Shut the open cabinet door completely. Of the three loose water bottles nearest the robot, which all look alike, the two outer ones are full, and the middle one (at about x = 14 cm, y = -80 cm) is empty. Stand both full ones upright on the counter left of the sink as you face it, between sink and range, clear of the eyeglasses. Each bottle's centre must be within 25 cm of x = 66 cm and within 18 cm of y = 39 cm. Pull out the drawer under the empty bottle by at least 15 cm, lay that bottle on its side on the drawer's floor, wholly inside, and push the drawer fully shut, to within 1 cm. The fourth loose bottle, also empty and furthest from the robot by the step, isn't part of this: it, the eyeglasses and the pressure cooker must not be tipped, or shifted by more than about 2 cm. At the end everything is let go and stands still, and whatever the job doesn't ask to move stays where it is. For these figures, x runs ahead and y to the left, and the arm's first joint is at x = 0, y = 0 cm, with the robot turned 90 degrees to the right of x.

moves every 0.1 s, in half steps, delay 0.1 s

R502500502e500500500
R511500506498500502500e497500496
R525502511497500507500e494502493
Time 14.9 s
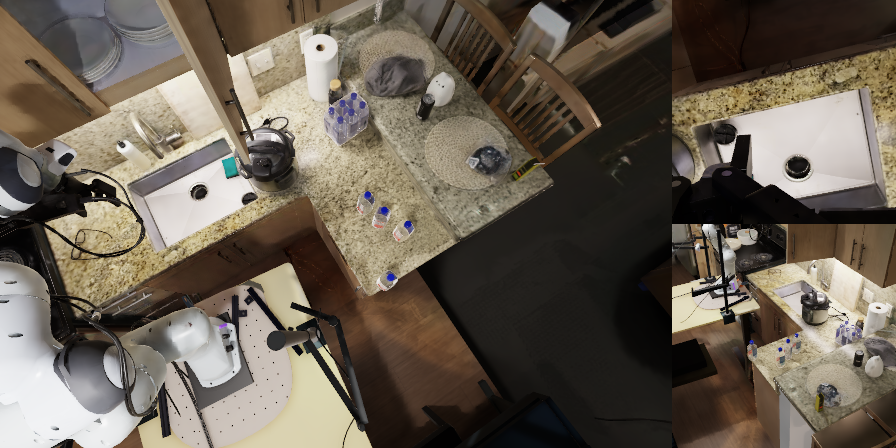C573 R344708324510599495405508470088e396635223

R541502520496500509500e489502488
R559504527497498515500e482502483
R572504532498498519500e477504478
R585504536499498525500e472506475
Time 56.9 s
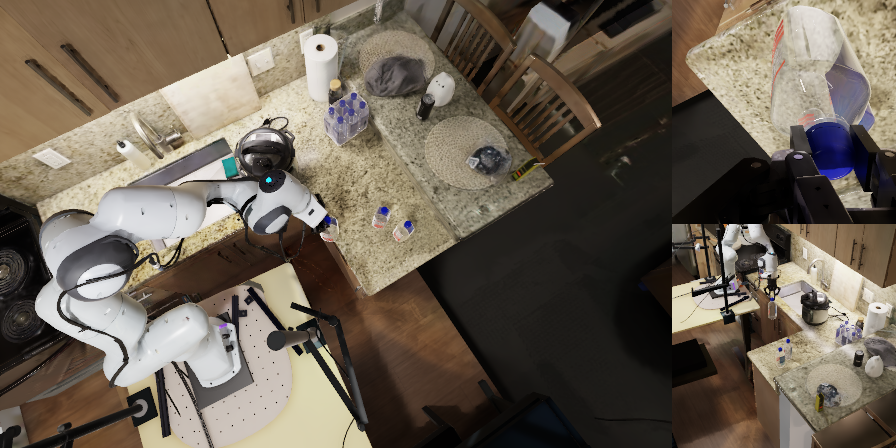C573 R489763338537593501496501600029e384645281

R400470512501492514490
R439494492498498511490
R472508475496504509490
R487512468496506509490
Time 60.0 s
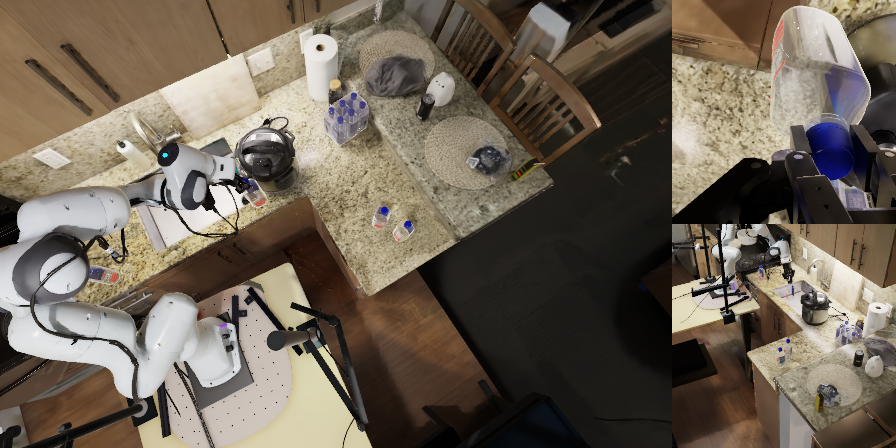C573 R413772374531593520430508571029e362646272

R203578516502416498490e431532492
R269560508502432500490e450524494
R226574476502424502490e440528486
R204582438500416502490e436532478
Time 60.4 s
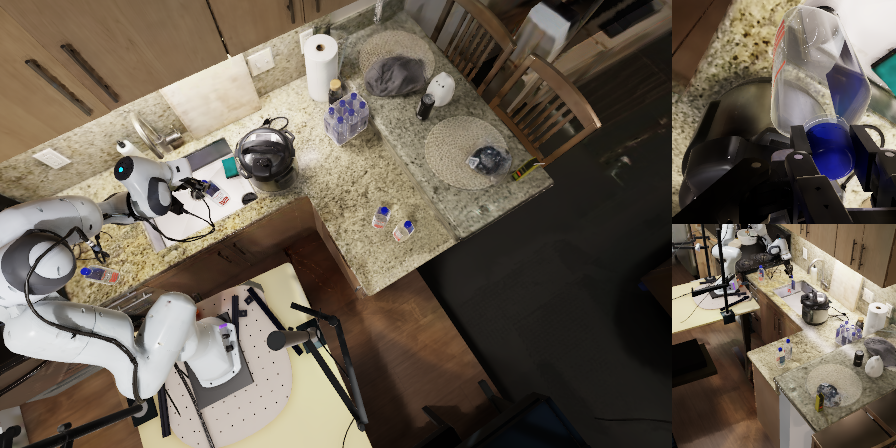C573 R372783376524593529409511541029e352650270

R275560448501436504490e456522484
R247568409499430506490e450526475
R240568375500426508490e451526471
R305546405500442510490e467518478
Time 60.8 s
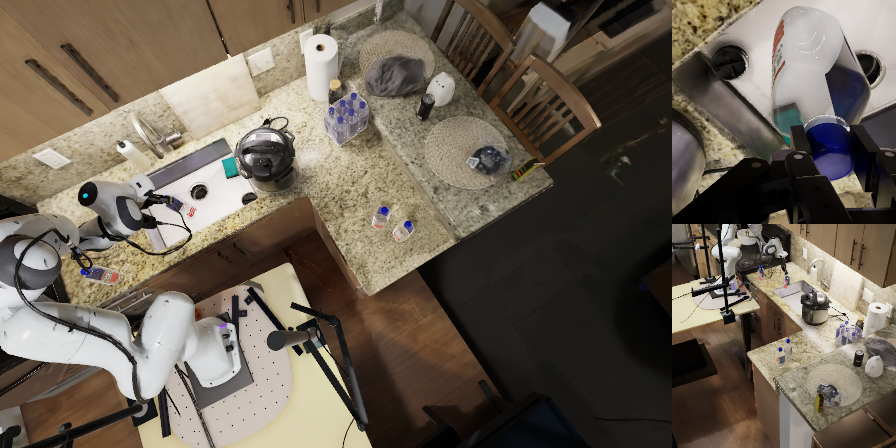C573 R333796364512594532401511506029e343654267

R294548372498438513490e466518472
R303544352498438513490e467518470
R303542332497436515490e469516468
R320536326497442515490e473514467
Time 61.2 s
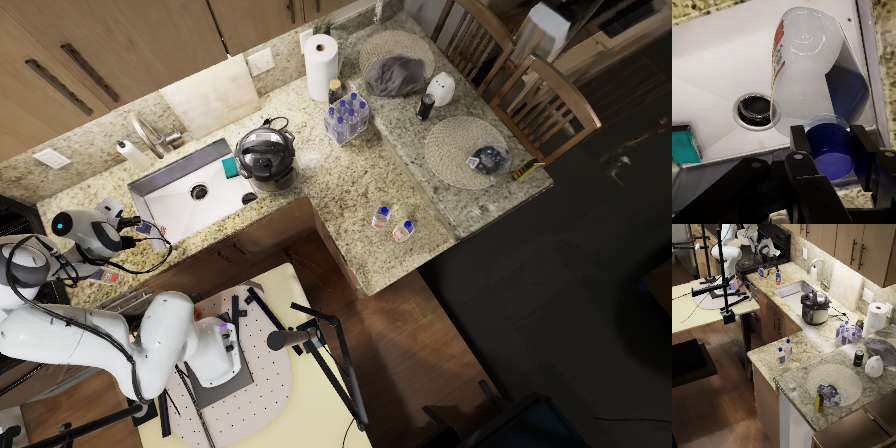C573 R302806342499595530404507474029e337658262

R358524351499452515490e480510471
R407506405500466512490e490504482
R451492459504480509490e501498496
R477480497504490507490
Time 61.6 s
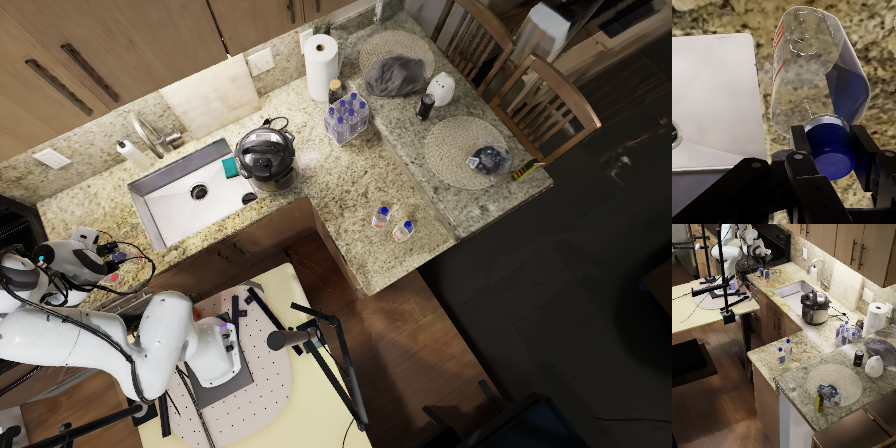C573 R282813318489596525412502453029e332661257

R488476513504494509490
R489474515504498509490
R488474511504500509490e511488504
R487476505504500509490
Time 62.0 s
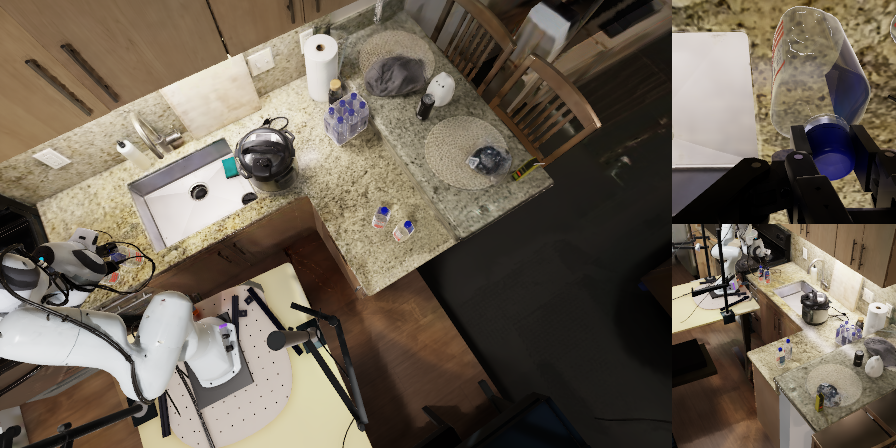C573 R281813318488596526413503450029e332661258

R488478500502498508490
R493482497
R499486494
R503488493
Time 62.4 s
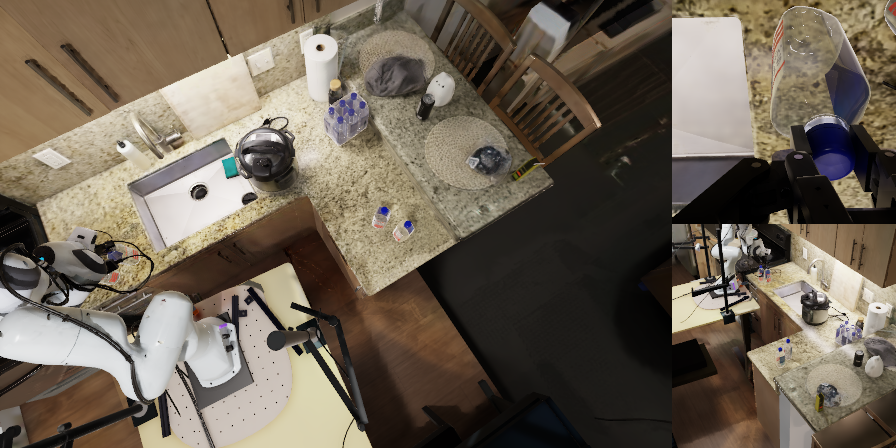C573 R279812319485595527413501450029e332661258

R505492495
R507496494
R507498496
R504502497
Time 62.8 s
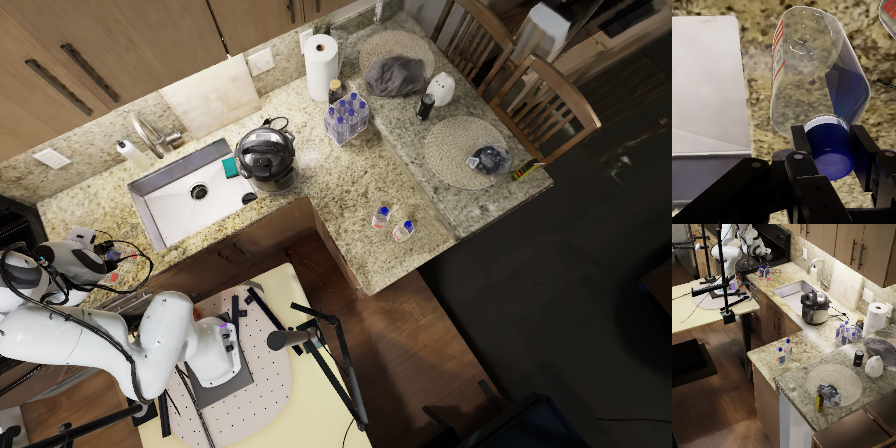C573 R279810319484595527414500450029e333660258

hold
hold
hold
R498520502
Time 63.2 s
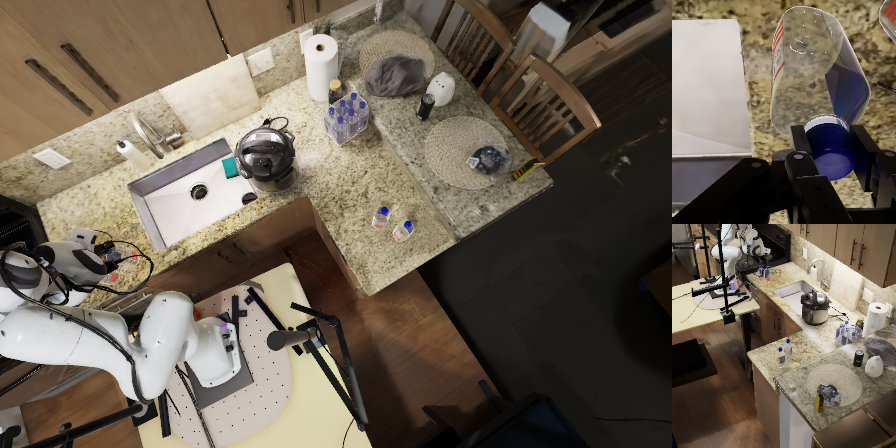C573 R280810318485595526414500450029e333660259

R498538502
R498558502
R499572506
R496576509
R492572512
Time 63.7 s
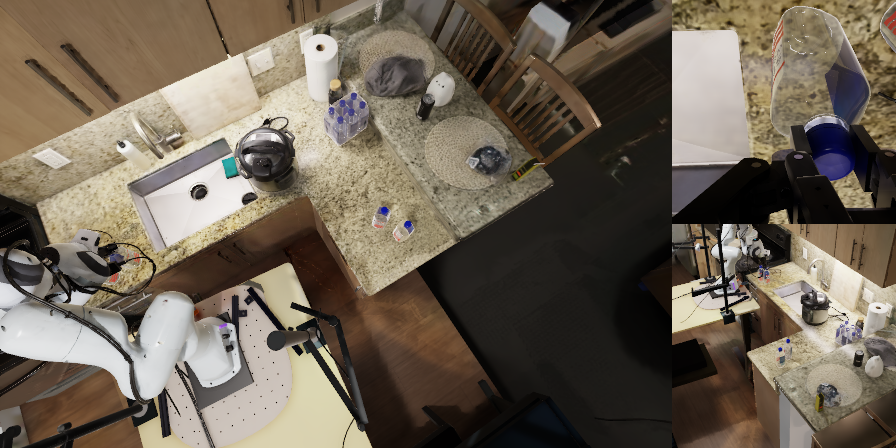C573 R281815317485596525414499450029e332662260

R487556515
R486538513
R486526513
R486518511
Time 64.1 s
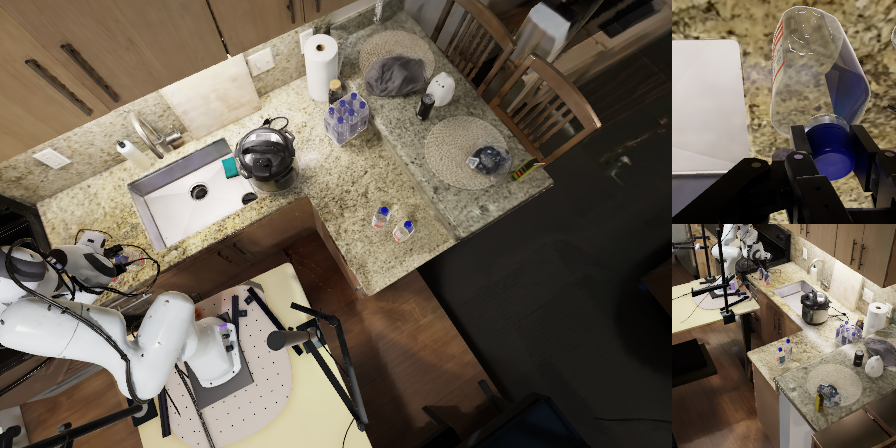C573 R281821317485596526414500449029e329667262

R487516509502502502533
R489518508502502502533
R491518508502502500533
R498520502500502498526
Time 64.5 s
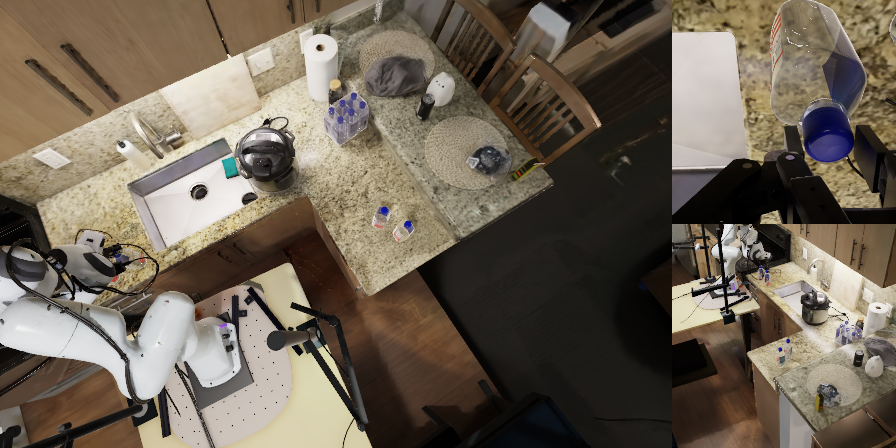C573 R279820318484595527414499449041e328667263

R504520499500502498517
R507518496500502498507
R512482489
R514444481
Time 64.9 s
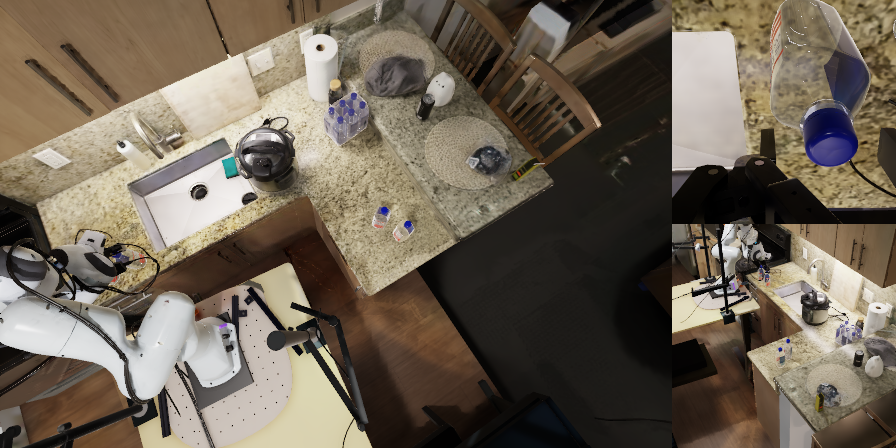C573 R279823319484595527414500450062e327669263

R536400476500500500468
R561364469500500498469
R589342464498500498470
R582374461493500497481
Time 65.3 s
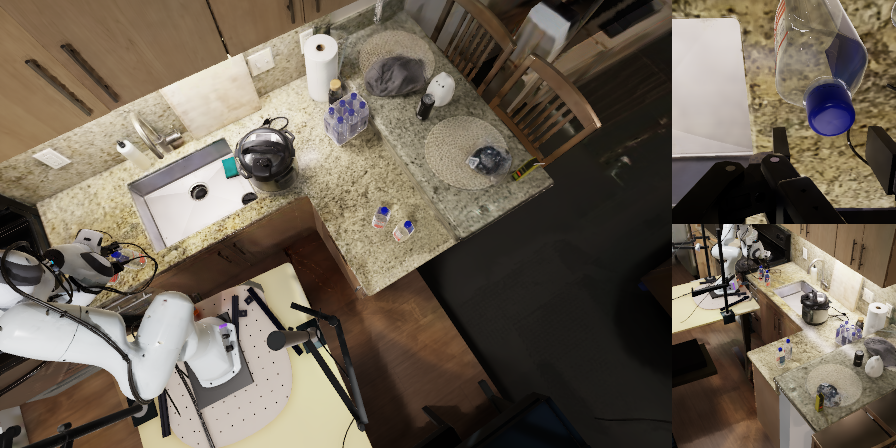C573 R281814320483594530413500450045e331663259

R592376453491500496490
R575416456491498496500
R557444460493496495500
R539470461491496496500
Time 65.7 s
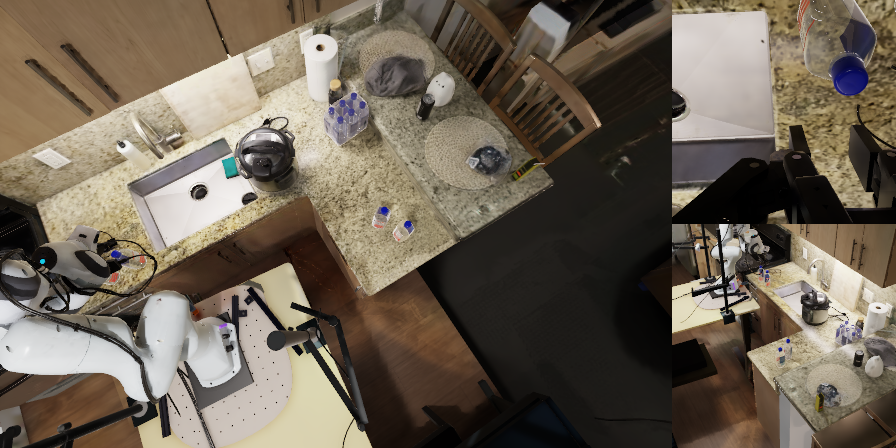C573 R289798318483594531412500452030e342651253

R530486467493496495500
R525492474493496493500
R522492479493496495500
R517490482495496497500
